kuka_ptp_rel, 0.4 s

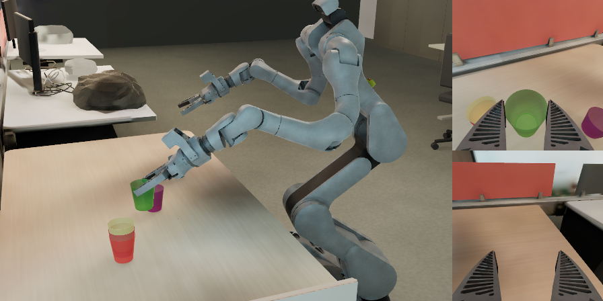R joints -73 -22 38 -130 22 -55 26, 531 -450 192, 88 6 -47, 7 -100 0, 119. L joints 40 50 -5 -98 -41 54 -16, 691 408 190, 80 -17 -58, -22 -98 -1, 83. Base. Camera 621 1959 865, -11 -93 -34, -99 12 0

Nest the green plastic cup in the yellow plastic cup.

L: PTP_REL {A1 -7.92, A2 1.53, A3 1.64, A4 6.00, A5 0.03, A6 2.28, A7 -0.93}
L: GRIP(72.0)
